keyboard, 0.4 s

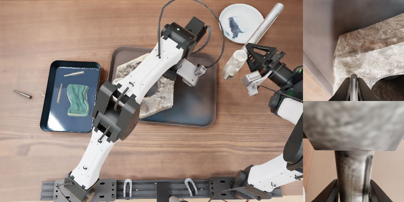R 298 695 382, -72 -1 70, 0 -100 -1, 31. L 62 805 360, -8 99 13, -47 7 -88, 8. Camera 913, 0 95 30, 100 -1 0

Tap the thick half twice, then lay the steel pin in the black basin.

R> x31 L> a30 f3 w18 k3 q12 l2 x8
